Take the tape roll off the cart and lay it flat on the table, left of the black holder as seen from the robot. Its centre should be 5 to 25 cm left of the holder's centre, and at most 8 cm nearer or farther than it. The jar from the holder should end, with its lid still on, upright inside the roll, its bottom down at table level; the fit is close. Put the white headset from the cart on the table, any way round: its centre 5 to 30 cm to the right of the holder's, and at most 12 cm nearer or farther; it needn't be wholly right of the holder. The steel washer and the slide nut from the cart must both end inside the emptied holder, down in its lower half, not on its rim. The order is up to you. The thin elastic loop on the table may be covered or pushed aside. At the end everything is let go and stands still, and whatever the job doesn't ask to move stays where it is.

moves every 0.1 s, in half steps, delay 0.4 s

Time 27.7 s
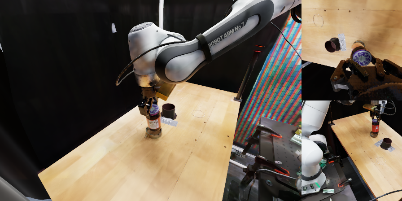C531 R502588365509598518451521415067e609485334

hold
R499504497
R498510495
R499516493
R498520490
R498520490
R495518488
R489514486
R487512482
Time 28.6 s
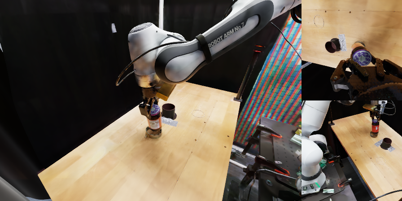C531 R503589365510598518452521415067e609485334

R485512481
R483510480
R483510485
R488512494494502504490
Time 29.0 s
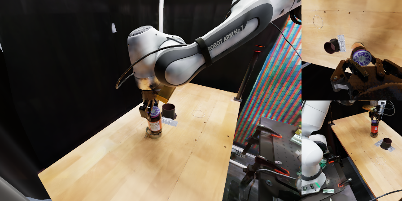C531 R503590363511598518452521415067e608486333

R495516502490502506490
R498518508485502508490
R498520508480502512490
R501520503478500511490
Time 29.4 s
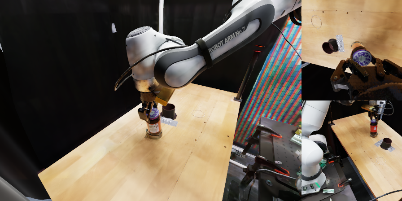C531 R502591361511598518452521415067e608486333

R504520500478498511490
R508520497478498511490
R509518496478496511490
R512516495478496511490
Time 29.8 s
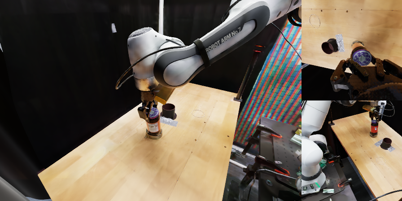C531 R502592363509598516450518415067e608487334

R512514495480498512490
R512510495480498512490
R512510490484498510490
R509510487486498509490
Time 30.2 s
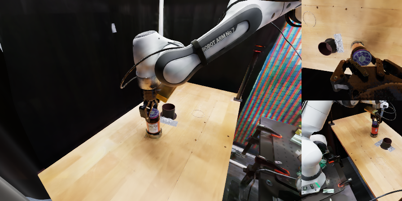C531 R502595366506599509450511414067e609487337

R506512483489498508490
R506516480492498507490
R507520481492498507490
R509520482490498506490
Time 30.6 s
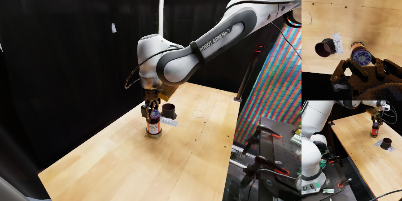C531 R503597367504600504449505414067e610487340

R509518482491498504490
R509518482491498504490
R509518482491498504490
R509518482491498504490
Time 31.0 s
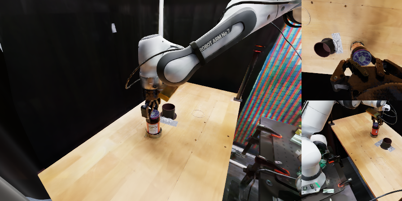C531 R502598367502600504449504414067e610487340

R500500500500500500490
hold
hold
hold
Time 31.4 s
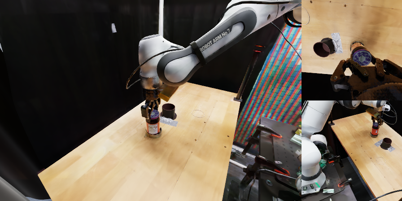C531 R502598367502600503450503414067e610486340

R500500500500500500522
R500500500500500500522
R500500500500500500522
R500500500500500500515
R500500500500500500506
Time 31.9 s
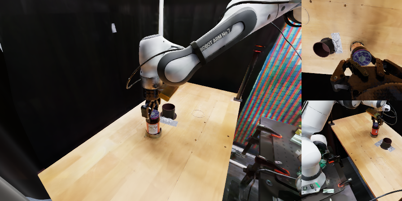C531 R502598367501600503450503414067e610486341

hold
hold
hold
hold
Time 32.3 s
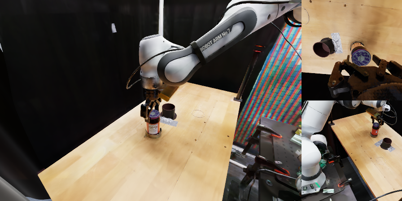C531 R502598367501600503450503414089e610486341

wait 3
R500462500
R500422500
R514392489501502498500
R531374475503502495500
R552400455504504493500
R570432442506506492500
R586464434507508490500
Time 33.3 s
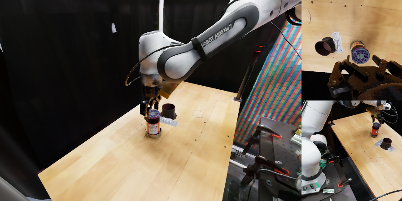C531 R502593368501600503450503414089e611484340

R574488452506508492500
R578492457509508491495
R584490460511508492495
R589486453514510491500
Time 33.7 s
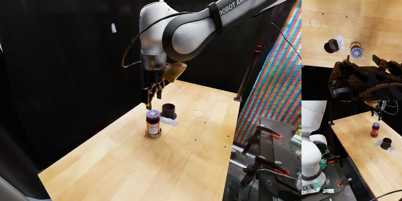C531 R506577362502600505450505414089e617476336

R573486463513508493500
R576484460514508494500
R581482456514508494500
R591482450515508492500
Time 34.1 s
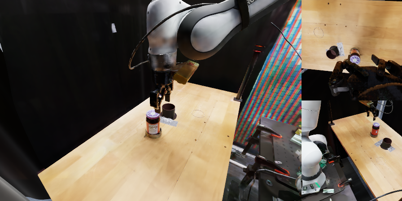C531 R515575354506600506447509415084e623470332

R574484461513506493500
R575482460513506493495
R578482457513506493495
R585482452515508492500
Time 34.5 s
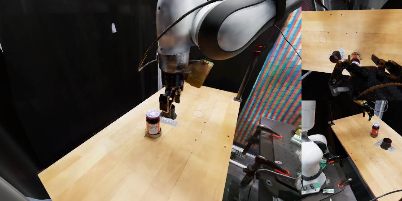C531 R523573347510599510445514417084e629465328

R571484462512506495500
R572482460513506496500
R576482460514506494500
R585480453515508492500
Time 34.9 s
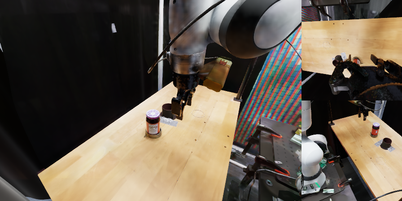C531 R533570340513598513444519419079e636461325

R567484462513506496500
R567482462515506497500
R572482460516506495500
R582480454517506493500
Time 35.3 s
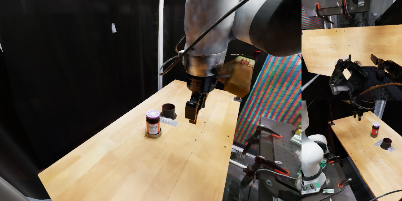C531 R542568332517597516443523421079e642457322

R565484466513506496500
R566482464515506497493
R570480464515506497493
R579480455516506495495
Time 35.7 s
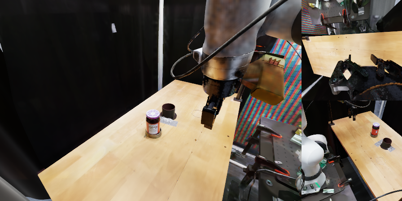C531 R551565325521596519442528424079e648455320

R563484465513506497500
R565482461513506497500
R568482459512508495500
R578480448512508495500
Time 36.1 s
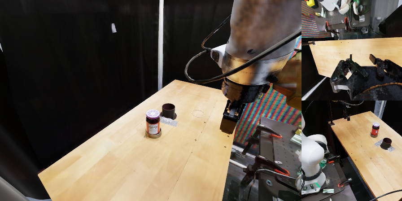C531 R560563318525594523441534427071e654453318

R562484458509508496500
R566484455511508497500
R569482452511508497500
R577482445512510495500
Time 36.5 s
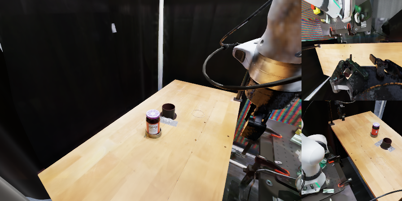C531 R569560311528592528441539429072e659452316

R562484458508508497500
R563484456508508497493
R568482454509508496493
R577482447512510495495
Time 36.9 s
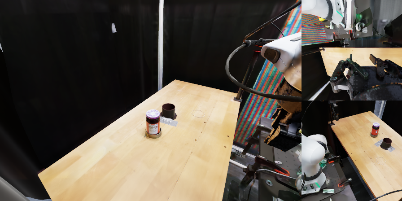C531 R578558304531590531441544433072e663452314

R560486457510508498500
R563488456510508498500
R569488457510508498500
R577486450511510497500
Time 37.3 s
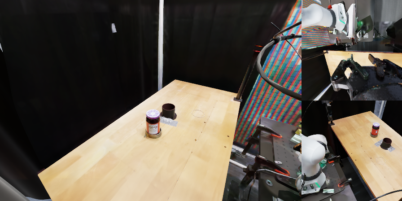C531 R586555297535588533440548436065e667451313

R562490462508508497500
R567498462507506499500
R573504463507506499500
R577510463507506499500
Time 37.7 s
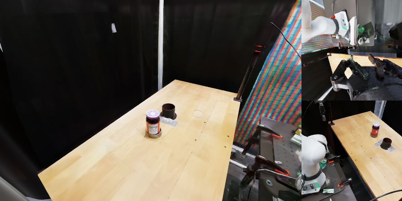C531 R595553289538585535440552439065e671451312

R565508470509506500500
R556516484506504501500
R548522493505504503500
R543526500504504502500
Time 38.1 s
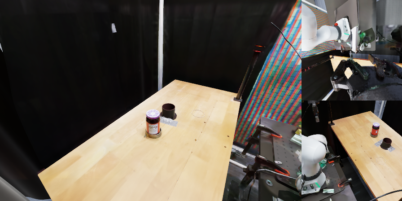C531 R605553283541584536441555441065e674451311

R536526500503504504500
R528526498502504505500
R521524498501504507500
R518522496501504507500
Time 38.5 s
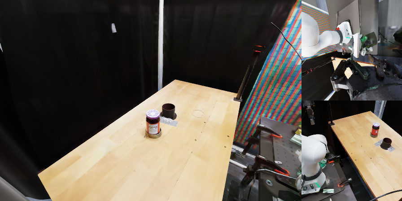C531 R613555280542582538442557442065e677451311

R517520497501504507500
R515518497501504507500
R515518497501504507500
R511514497501504507500
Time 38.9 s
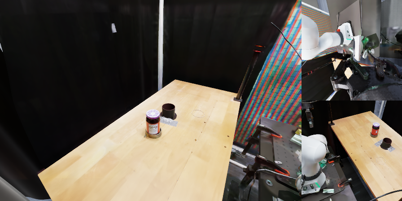C531 R617558280543582538442558443065e679451311

R506510496501502507500
R505508496501502507500
R503506495501502507500
R503506495501502507500
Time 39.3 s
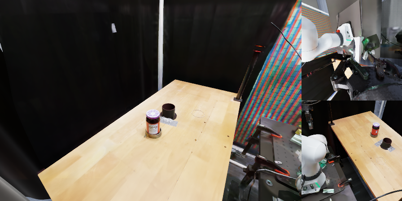C531 R619559280543582538442558443065e680452311

R502508496501502507500
R502506496502502505500
R503504499
hold
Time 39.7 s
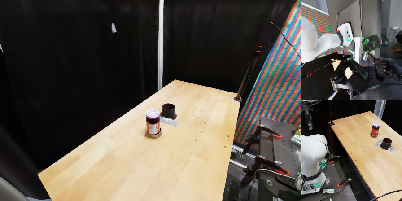C531 R619560280543582538441557443065e681452311

hold
hold
hold
hold
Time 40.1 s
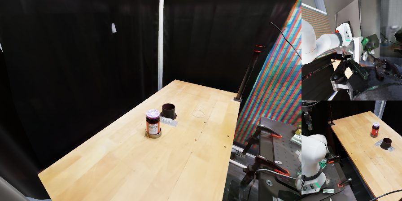C531 R620561279541583538440556443065e682452311

hold
hold
hold
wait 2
R510524512500496500500
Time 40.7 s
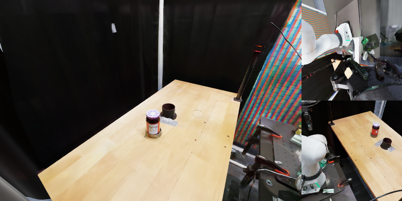C531 R620561279541583538439556444065e683452311

R519542521500492500500
R519544523501492498500
R522546527499492497500
R520540526498492499500
R519538523498494499500
R519532521497494501500
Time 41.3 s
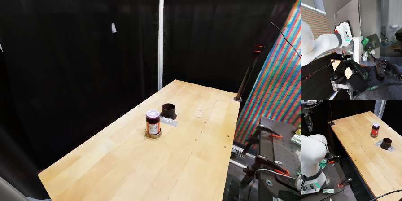C531 R621564280541583539439556444065e683452311

R514524516497494501500
R513518514497494501500
R512514513497494501500
R512514511497494501500
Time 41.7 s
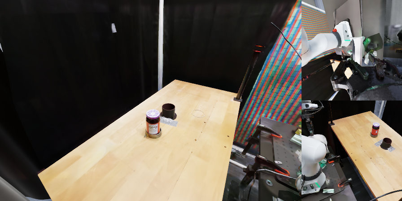C531 R624570284541582539440557444065e683452311

R511514510498494499500
R511514510
R510510507
R506506505
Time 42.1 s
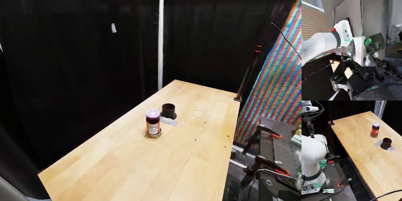C531 R625574285541582539440557443065e684452311

R505502503
R504500502497494501460
R504500502497494501460
R504498502497494501460
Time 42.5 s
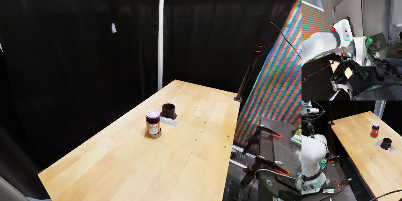C531 R626576287541582540440557444065e684452311

R504498502498496499460
R503498499498498499460
R503498499500498500466
R501500498500500500468
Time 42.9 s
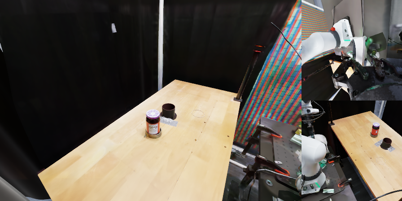C531 R627576287540582540440557443048e684452311

R501500498500500500468
R500500500500500500468
hold
hold
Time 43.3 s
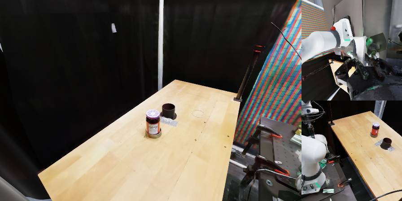C531 R627576287539583540441556442033e685452311

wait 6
R500464500
R500428500
R490394511501498498490
R478368520
R458390539504492497490
R441422558509490496490
R429452574513486493490
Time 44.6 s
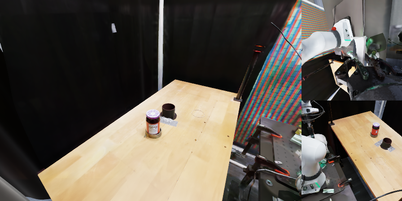C531 R627573287540583540441556441033e687452312

R441470562513490493490
R437478562512490490490
R430482563513490488490
R418484573514486489490
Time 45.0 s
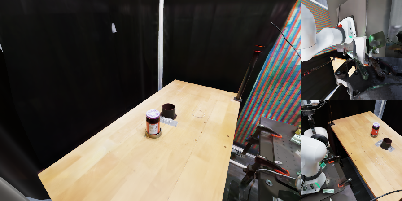C531 R622561291538583540443555439033e693453313

R428484557512490490490
R424488560511490492490
R419490562511488492490
R412490572511486492490
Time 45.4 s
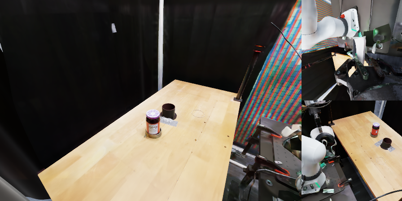C531 R616560300537581545448559438033e689453313

R424490560510488494490
R424492565511488492490
R423494571511486492490
R419496580511484492490
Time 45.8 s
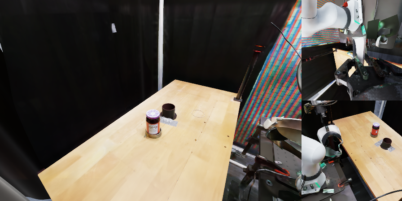C531 R608560309537578550452563438033e682452312

R430496566510488494490
R432498571510488494490
R432500575510486494490
R428502587512484495490
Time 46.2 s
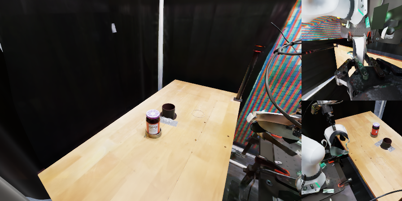C531 R600561318536575555457566438033e675451312

R440500573510488494490
R440502577510488494490
R440504582510486494490
R436508593512484495490
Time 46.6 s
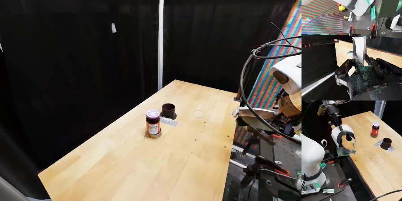C531 R593563327535573559462568438033e669451313

R445504577509488496490
R450508580509488496490
R450510584511486497490
R446512596512484495490
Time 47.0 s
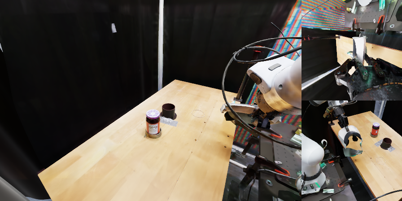C531 R588565337533570563467571438033e664452314

R456510581511486497490
R459514585509486496490
R460516587511486497490
R457518597512484495490
